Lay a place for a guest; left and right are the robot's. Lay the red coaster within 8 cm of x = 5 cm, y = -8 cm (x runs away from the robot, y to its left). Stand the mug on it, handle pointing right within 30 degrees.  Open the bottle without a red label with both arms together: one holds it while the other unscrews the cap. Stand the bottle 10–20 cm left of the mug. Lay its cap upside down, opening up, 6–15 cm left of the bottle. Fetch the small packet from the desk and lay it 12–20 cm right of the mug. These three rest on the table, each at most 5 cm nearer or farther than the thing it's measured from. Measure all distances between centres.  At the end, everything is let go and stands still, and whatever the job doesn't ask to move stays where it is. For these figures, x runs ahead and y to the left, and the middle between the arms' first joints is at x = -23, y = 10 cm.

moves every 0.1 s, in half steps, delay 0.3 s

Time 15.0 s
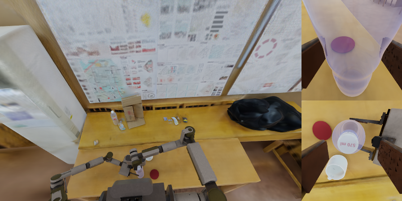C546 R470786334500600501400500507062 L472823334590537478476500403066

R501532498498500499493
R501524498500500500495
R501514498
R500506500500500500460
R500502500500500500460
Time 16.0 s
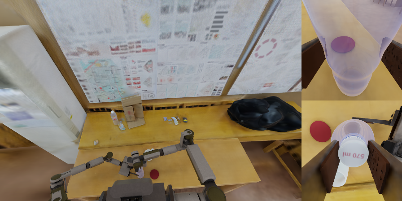C546 R471796334500600501400500507032 L472823334590537478476500403066

R500500500500424500490
R501500498500406500490
R500498500500400500490
R500498500500398500490
R500496500500398500490
R500494500500396500490
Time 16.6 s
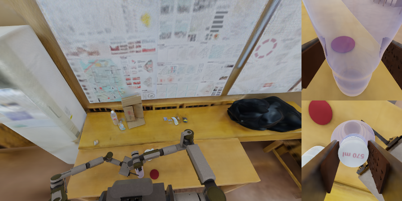C546 R471796334500600501411500454032 L472823334590537478476500403066

R500492500500396500490
R500492500500398500490
R499492502500398500490
R500492500500396500490
R502492501500404500490
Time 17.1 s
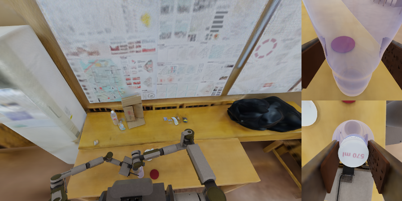C546 R471794334500600500501500400032 L472823334590537478476500403066

R502494501500410500490
R499494502500422500490
R499494502500434500490
R500476500500466500490
R500458500500494500490
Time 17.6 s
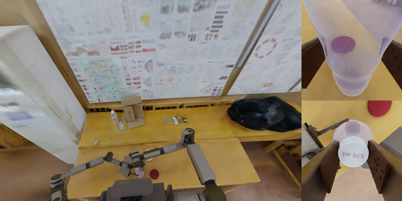C546 R471793333500600500576500436032 L472823334590537478476500403066

R500470503
R500490503
hold
hold
hold
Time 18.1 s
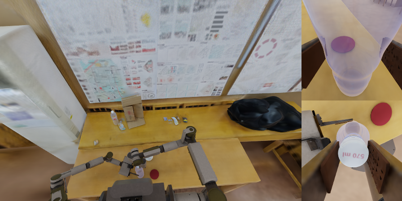C546 R472787334500600500592500460032 L472823334590537478476500403066

R494498505497500508490 L500500500500500500519
R490498510493500517490 L500500500500500500519
R483494524483500534490 L485496504500500500513
R474492533475500549490 L468492507
R475490541473504555490 L437480519494496501500
R475490539470504559490 L413468529492492501500
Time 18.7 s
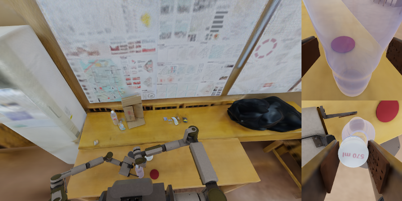C546 R469786334489599494591508460032 L472823334590537478476500403085

R476492540470502559490 L422438540473478503493
R478494541470502559490 L443410545453464503493
R475492539467504560490 L453402545449460503492
R473492537467504560490 L456404545447460502494
R473492537467502560490 L457404543446460503492
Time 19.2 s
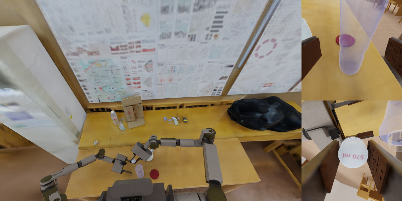C546 R461783342445579473580540455032 L457815339592535481484489402081

R470492538467502560490 L457402543448460504493
R469492537468504556490 L459404540452462502491
R468492534469502554490 L460410538454464502493
R475494524479502539490 L472436529469474502495
R481500516486502522490 L482458519482484502500
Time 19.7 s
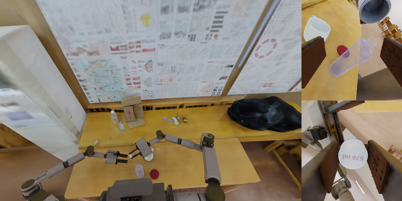C546 R453779352414526457549564440032 L446789350595533499519441422069

R491500506493500510490 L491480509490492500500
R494502501 L497494505
hold
hold
L507502500
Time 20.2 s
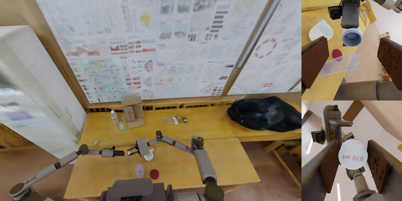C546 R448778358410492456529564429032 L440775356593535509534423446061

L513506502
L524510505500502500492
L534514507500502500492
L535514506500500500492
L533512502500500500494
L523508502500500500495
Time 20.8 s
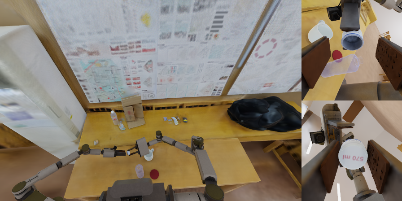C546 R448778358410491456529564429032 L444776357593535509534423445056

L514504500
L506500499500500500460
L501500498500500500460
L500500500500500500469
L502500501500500500469
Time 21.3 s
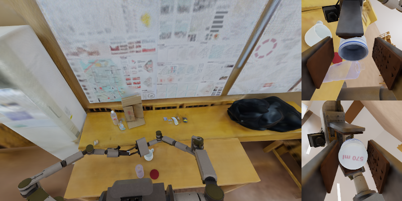C546 R448778358410491456529564429032 L450778358593535509534424445040

L500500500500500500469
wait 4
R502500501500500500520
R502500501500500500520
R500500500500500500514
hold
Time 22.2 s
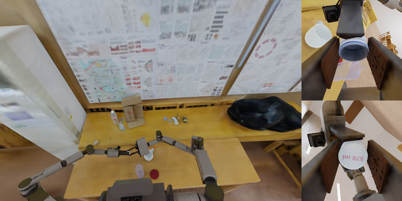C546 R448778358410491456529564429035 L450778358593535509534424445033

R511498505 L485500494
R520498510 L470498486
R542498520 L472538477488496516490
R559498530 L481578472477492533490
R563518545509504477500 L496592465471492543490
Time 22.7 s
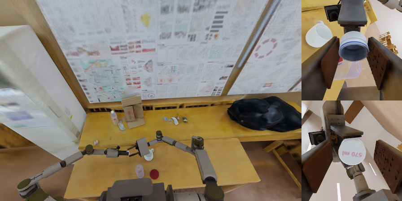C546 R449778358411491456529564429052 L449778358593535510534424445033

R561538556517508456500 L504594464468492548490
R552544554522510445500 L507592463468492551490
R537550551524512436500 L507588463467492550490
R531546547525510434500 L505584462467494550490
R531544547528510434500 L504582464467492550490
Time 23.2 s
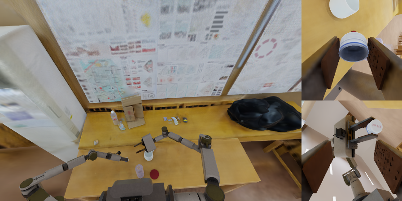C546 R464784368410515460540562432052 L444799349574567504564430469033

R529544545528510434505 L505580462465492549490
R527544544527508435505 L504582461465492549490
R526546543527508435500 L502580462465492549490
R525548545525510434500 L501578461465490549490
R523546543524508436500 L502574470472492539490
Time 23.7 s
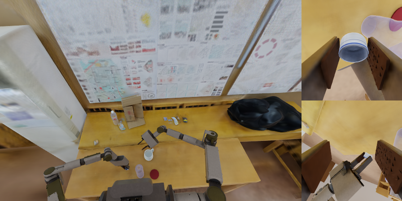C546 R473798381435573479566541438056 L443822339535592481593463495033

R520544541524508439500 L506572475478496531490
R510532527517506458500 L503556485488498516490
R502520514510502475500 L506538495
R503510507504502488500 L502524497
R497504500 L501516498
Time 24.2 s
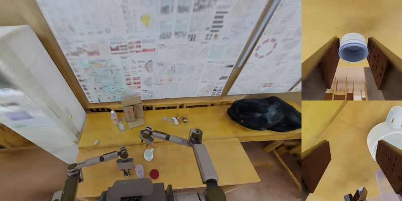C546 R481810392486599502577512437056 L441842331503591459600499507033

L501506498500500500523
L500500500500500500523
L500500500500500500515
hold
hold
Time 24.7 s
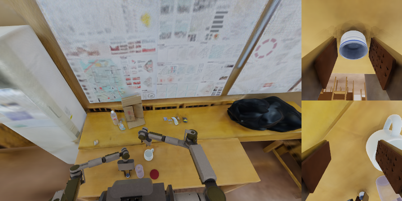C546 R481812394494600505577508436056 L441847331503591458600501507039

hold
L500484500
L500468500
L489438512504498501500
L475412521506498502500
L440438550517494504500
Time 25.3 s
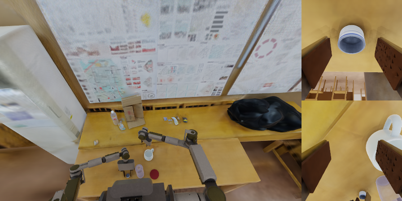C546 R481812394494600505577508436056 L442845330503591458600500507055

L415472574527492507500
L400488581529490508500
L400488581529488508500
L399490580529488508505
L401490579530488509505
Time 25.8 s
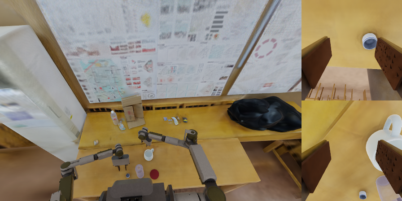C546 R481812394494600505577508436056 L431832339501595469599502511055

L401490579529488511500
L401488579527490510500
L400488578529488508500
L400490578530488509500
L400490578530490509506
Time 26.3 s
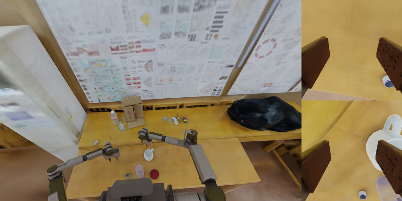C546 R481812394494600505577508436056 L403829363494600498597506523059

L401490577530488509506
L399490575529488508500
L399490575529490508500
L398488577529488511500
L401490577527488510500
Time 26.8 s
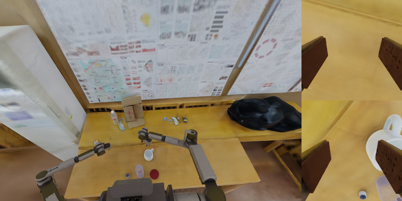C546 R481812394494600505577508436056 L378825385486596525594505534065

L403490578529490508505
L399488575529490508505
L420508556520492507500
L445528539514494505500
L474530519508496503500
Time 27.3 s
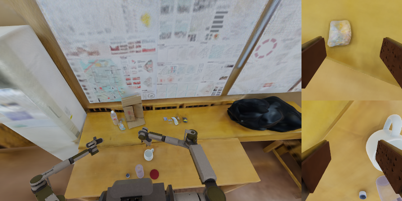C546 R481812394494600505577508436056 L352822407475584549590501544069

L493526503
L500514500
L500504500
hold
hold
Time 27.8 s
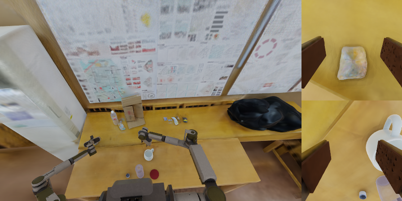C546 R481812394494600505577508436056 L342827414471578555588499548069

L501504498
L501508498
L503518495
L503524492
L504528491498500499493
L504530491498500499493
L502522494500500500494
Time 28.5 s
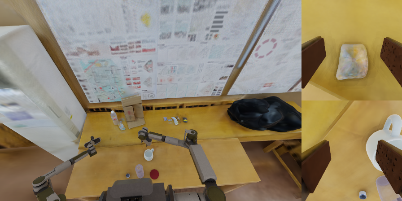C546 R481812394494600505577508436056 L343829413471578555588499548069

L501514498
L500508500
L500504500
L500502500500500500476
L500500500500500500476
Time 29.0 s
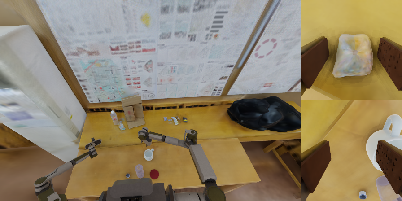C546 R481812394494600505577508436056 L343835412471579554588499548061

L500500500500500500491
L500500500500500500493
L500500500500500500493
L500500500500500500493
hold
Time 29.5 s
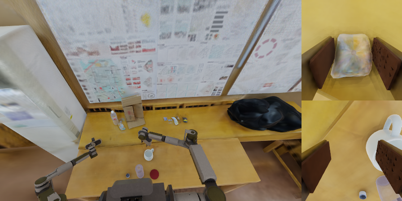C546 R481812394494600505577508436056 L343835412471579555588499548045

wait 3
L500482500
L500464500
L536444491500512497490
L573430481496522495490
L600438473496530492490
L614448471494536491490
L618454469493536490490
L619452472495536489490
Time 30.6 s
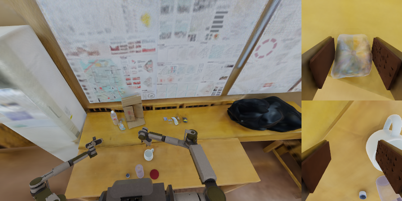C546 R481812394494600505577508436056 L351826409477580555591498540045

L621454468495536489490
L621454468494536491490
L622456467494536491490
L625460466495536489490
L624466464497534490490
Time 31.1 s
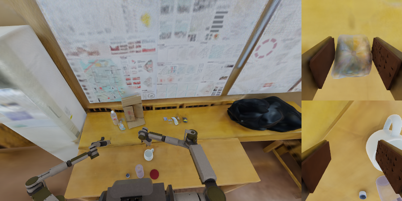C546 R481812394494600505577508436056 L382813401503584554599491508045

L624472464499534492490
L627478460500532493490
L628484459500532493490
L630490455500532493490
L627496456502530494490
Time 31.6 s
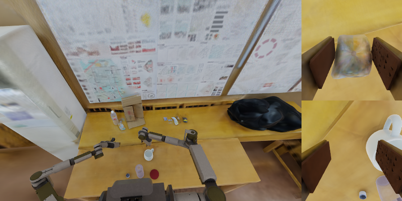C546 R481812394494600505577508436056 L418803390528585545595482474045

L628502452503528495490
L628504452503528495490
L628506452503528492490
L628506452503528492490
L627508450503528495490
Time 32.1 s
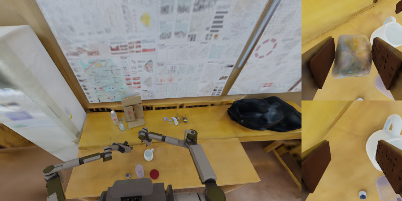C546 R481812394494600505577508436056 L448801381543582538585479451045

L628508449503528495490
L628516449505526496490
L626524448507526497490
L624534446506524499490
L620540446507522500490
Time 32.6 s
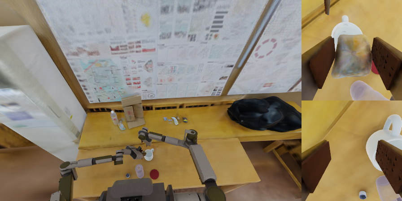C546 R481812394494600505577508436056 L484804367556578527566477429045

L617548446509520501490
L613558445508518503490
R501504488 L608566445509514504490
R500508476 L604572447511512505490
R503518451 L603574446513514507490
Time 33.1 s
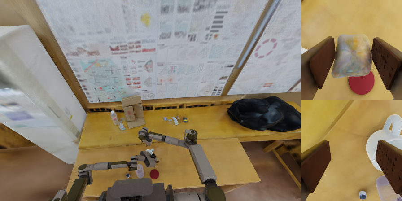C546 R481812394494600505577508436056 L514814354560577521550484415045

R505524435 L600574446513514507490
R505522445 L589574451508510506490
R504514464 L577572457507508505490
R503508482 L546558474503506502490
R501502496 L517546487
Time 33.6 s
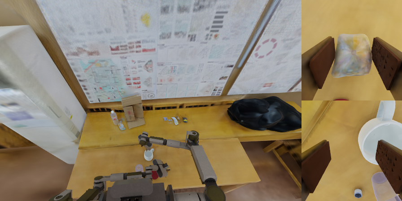C546 R482815385494600505577508436056 L538832344558578523541496409045

L501530498
L498520499
L501506498502500501522
L500500500502500501522
L501498498500500500509
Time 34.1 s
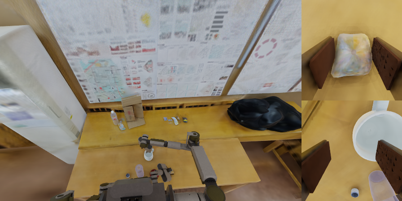C546 R482817380494600505577508436056 L547847338557579523538499407045

hold
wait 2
R500510503 L499484502
R502518504500502500500 L499470502
R504534505500504500482 L522448484500508493500
R503548507500504500482 L543434464501518488500
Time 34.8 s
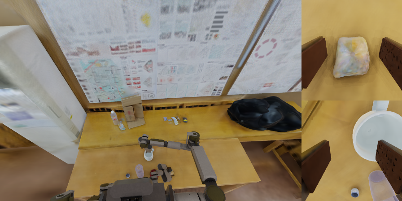C546 R482817380494600505577508436056 L548846338557579523538500407066

R502552504500504500482 L563442439502528480500
R501550498498502499487 L574456420503534472500
R501538496498500499491 L554470411499534470500
R500524497500500500494 L534474411499534467500
R500510500500500500473 L513484416499528467500
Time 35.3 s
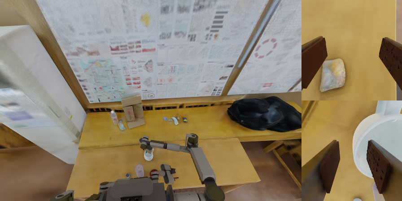C546 R483827382494600505574508434031 L558833329569571514522498402066

R500502500500500500475 L504488419498524469500
R500500500500500500494 L492490418498522472500
R500500500500500500494 L487490422498520472500
R500484500500500500494 L481494420497520473500
R500468500 L478496420497518473500
